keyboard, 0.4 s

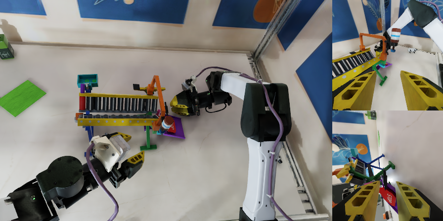R 105 648 431, -95 29 -15, 29 96 3, 30. L -17 512 215, 72 17 67, 68 0 -73, 46. Camera 699, 10 84 54, 99 -12 0

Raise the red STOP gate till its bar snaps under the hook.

R> a13 f3 s2 x1 L> x1
